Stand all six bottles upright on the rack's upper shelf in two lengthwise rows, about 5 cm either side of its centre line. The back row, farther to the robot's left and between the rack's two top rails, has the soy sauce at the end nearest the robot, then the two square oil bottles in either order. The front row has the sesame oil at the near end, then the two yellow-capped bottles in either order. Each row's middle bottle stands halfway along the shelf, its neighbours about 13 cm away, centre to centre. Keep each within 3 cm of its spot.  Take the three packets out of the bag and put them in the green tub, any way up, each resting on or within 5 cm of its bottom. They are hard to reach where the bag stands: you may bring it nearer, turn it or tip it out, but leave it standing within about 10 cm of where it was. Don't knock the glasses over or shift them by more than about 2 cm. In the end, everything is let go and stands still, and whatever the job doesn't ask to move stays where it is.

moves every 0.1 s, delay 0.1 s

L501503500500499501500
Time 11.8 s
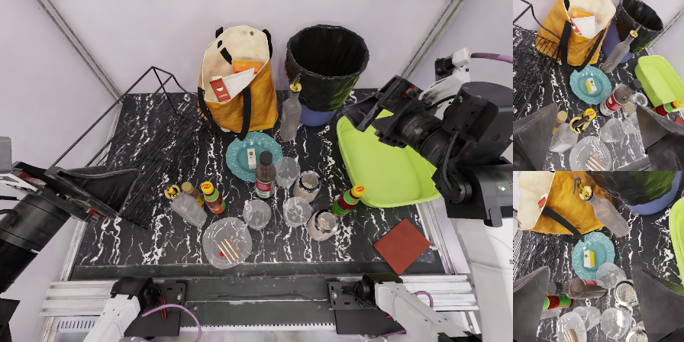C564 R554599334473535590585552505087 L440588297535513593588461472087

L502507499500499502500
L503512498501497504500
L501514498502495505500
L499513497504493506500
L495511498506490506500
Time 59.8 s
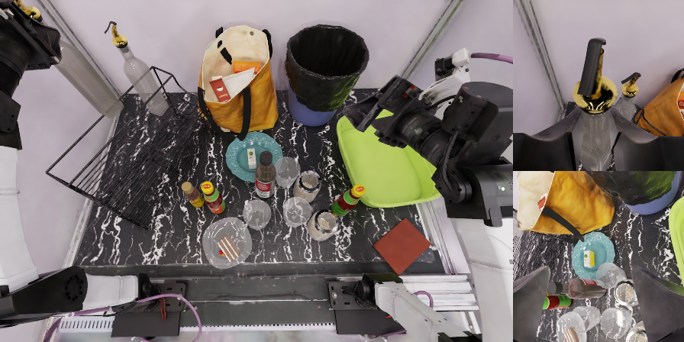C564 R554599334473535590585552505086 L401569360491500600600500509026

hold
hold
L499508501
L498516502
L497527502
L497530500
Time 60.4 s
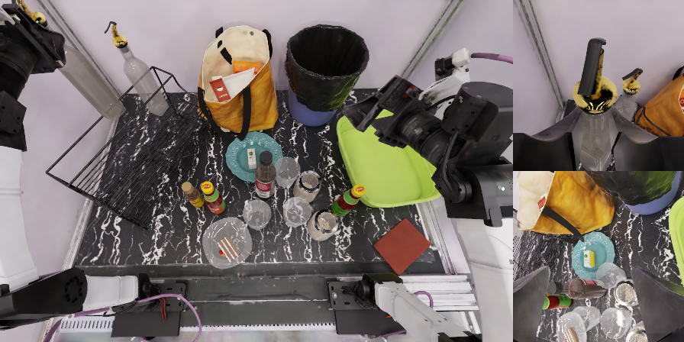C564 R554599334473535590585552505086 L400573361491503600600500509026

L498527498503500500490
L500521497505500501490
L501516497507500501490
L501515498508500501490
L501516498508500501490
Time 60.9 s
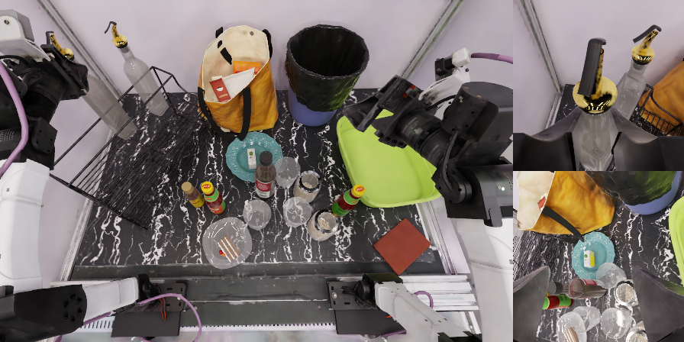C564 R554599334473535590585552505086 L400591361491507599600499509026

L500518499507500501490
L500514499506500501490
L500509500506500501490
L500501499506500501490
L500500498506500501490
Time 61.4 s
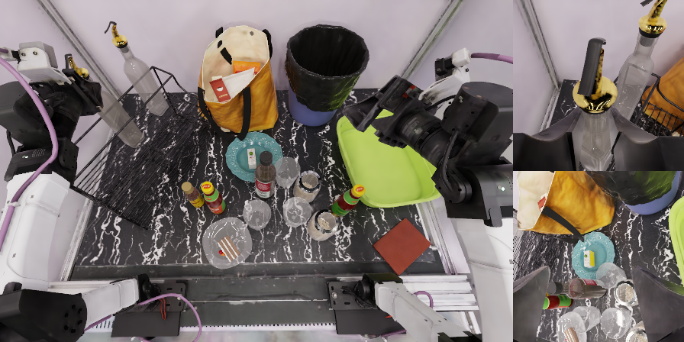C564 R554599334473535590585552505086 L400602361491505599600499509026

L500500499504500501490
L500499499
hold
hold
hold
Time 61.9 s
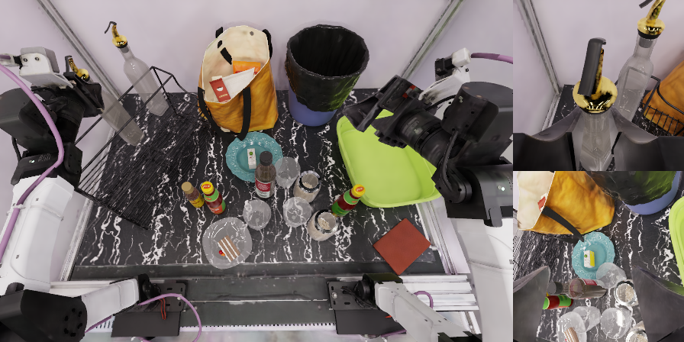C564 R554599334473535590585552505086 L400602360491501600600500509026

L500499499500500500531
L500499499500500500531
L500499499500500500530
L500510500496500499500
L499522503492500498500
L499526505491500498500
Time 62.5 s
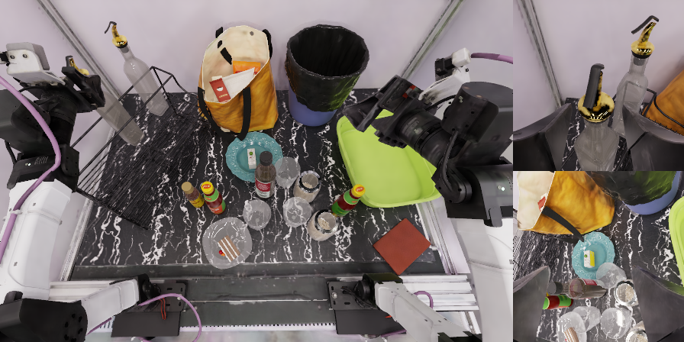C564 R554599334473535590585552505086 L400595359491492599600501509057

L499525505491500498500
L500519491491500498500
L501511477493500498500
L504500460496500499500
L508491447
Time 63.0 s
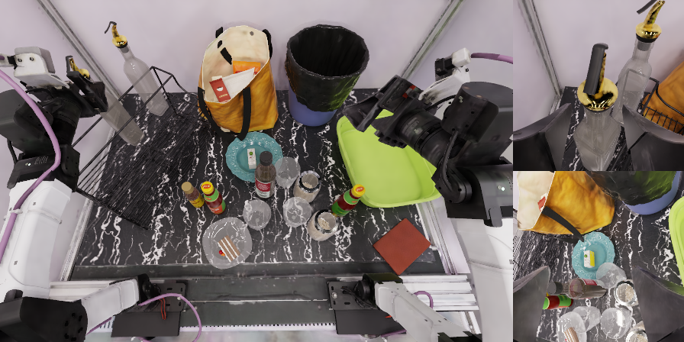C564 R554599334473535590585552505086 L400600358491500600600500509057

L521492445500503500507
L531500450499505500507
L545518459496507500513
L557532466494509499509
L562538471493508500514
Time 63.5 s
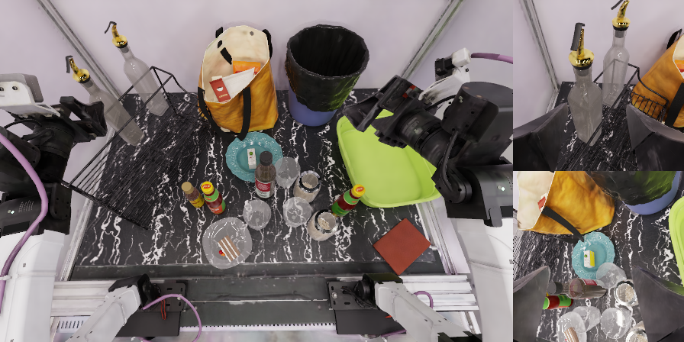C564 R554599334473535590585552505086 L410596338497497600600500503068

L559537472494506500508
L555534474496504501513
L552533475496502501508
L550533476497501501506
L548531478497501501500
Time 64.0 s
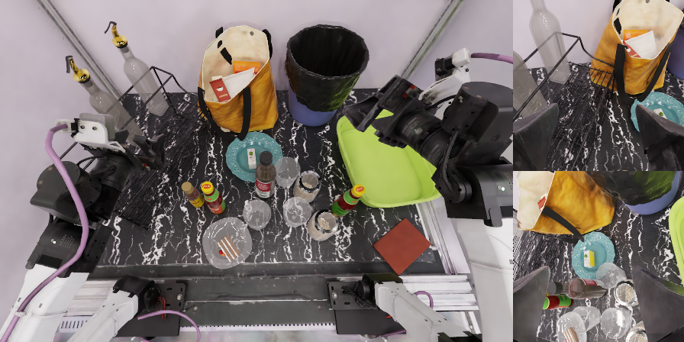C564 R554599334473535590585552505086 L439609327516503599599501484086

L547530479498500501500
L547526480500500500500
L549524482501500499500
L551526483501500499500
L551526484501500498500
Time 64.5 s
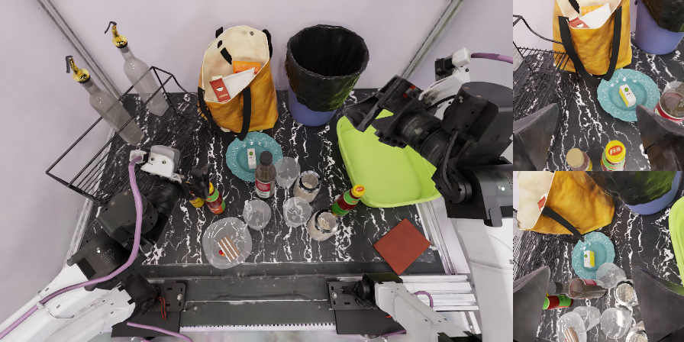C564 R554599334473535590585552505086 L464621317528509596596506471086

L552525483501500496500
L552526484501501494500
L552525486501502493500
L548529492501503492500
L545532496500505491500
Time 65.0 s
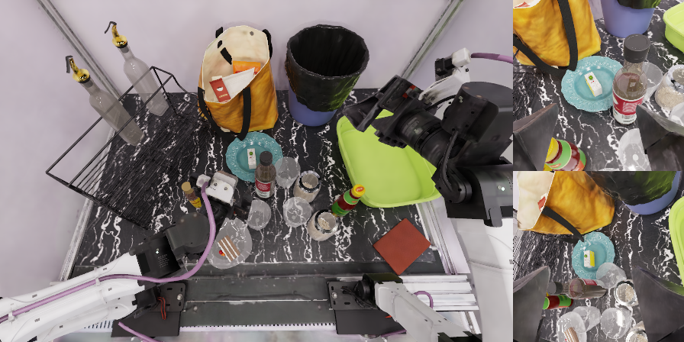C564 R554599334473535590585552505086 L487635311537512592592510462086

L534530504501504490500
L527526509501505489500
L519514509501504489500
L513504510501503489500
L507496506501502490500
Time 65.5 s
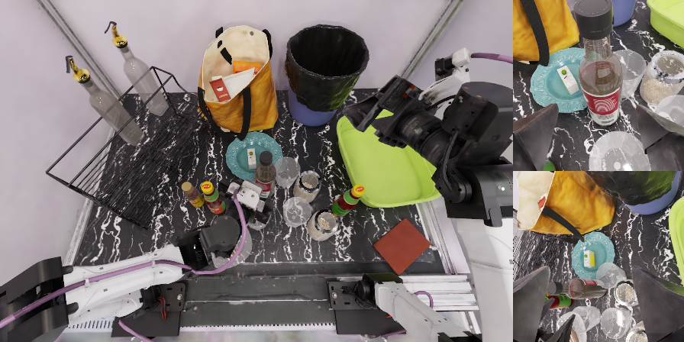C564 R554599334473535590585552505086 L498649313542513590590508457086

L505494502501501492500
L503496500501501494500
L501499499500500496500
L501501499500500496500
L500502499499500497500
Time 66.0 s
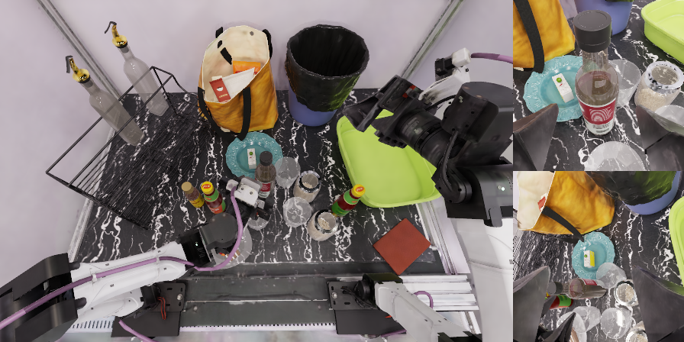C564 R554599334473535590585552505086 L500647314544509589589504455086

L500503499
L500502499
hold
hold
hold
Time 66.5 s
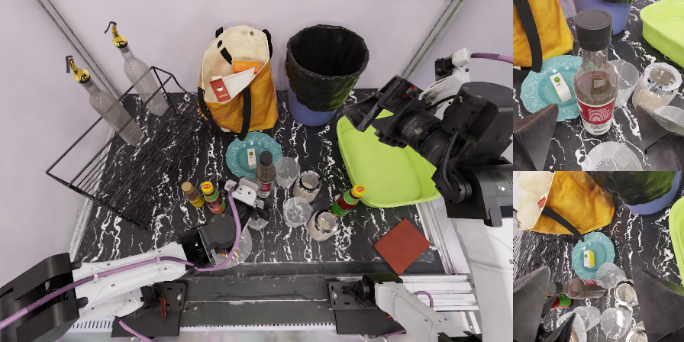C564 R554599334473535590585552505086 L500647314544508589590501455086

hold
L502505507
L505508514
L509512523
L513511528
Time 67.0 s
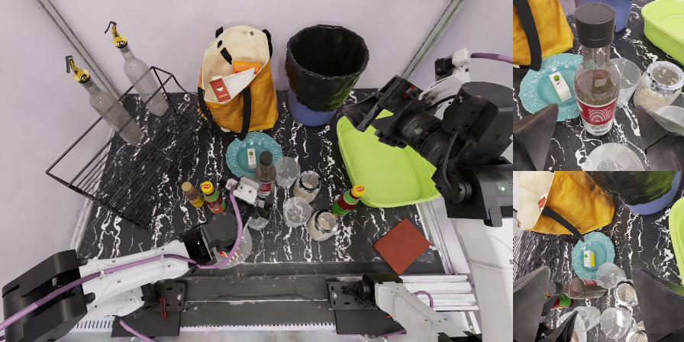C564 R554599334473535590585552505086 L500651316544510589590502456086

L518504530502501498500
L522495531504501495500
L521487526505502494500
L517485520505502495500
L513482513505502496500
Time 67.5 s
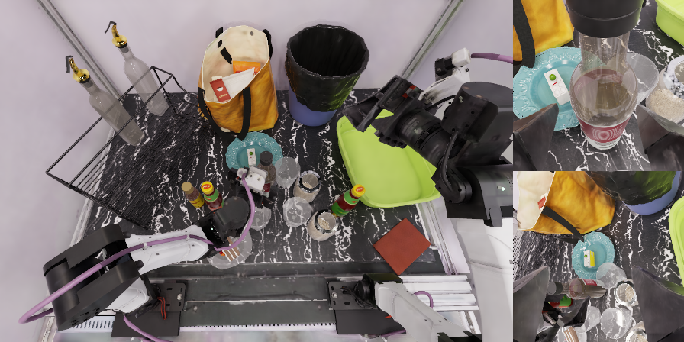C564 R554599334473535590585552505086 L503660326543514589590503456086

L510480508505501496500
L509481506504501497500
L507482506504500497500
L507484506503500498500
L507484506503500498500
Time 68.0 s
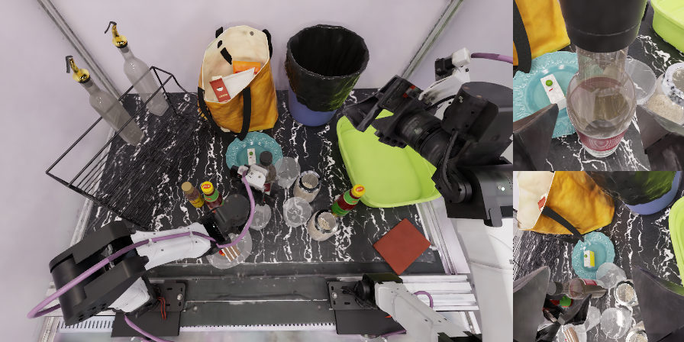C564 R554599334473535590585552505086 L504659327544512589590501456086

L505486505503500498500
L502493503
hold
hold
hold
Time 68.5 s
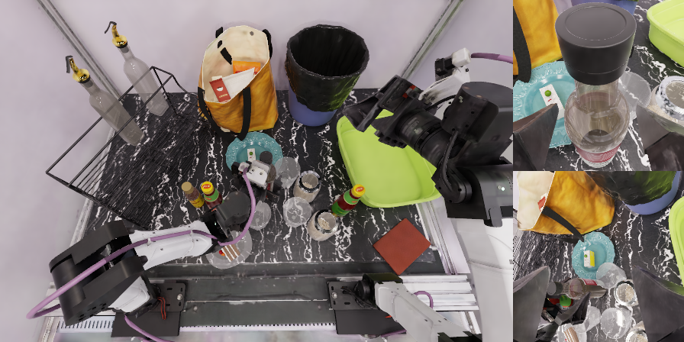C564 R554599334473535590585552505086 L506656328544509589590501456086

hold
hold
L500500499500500500460
L500500500500500500460
L500500499500500500460
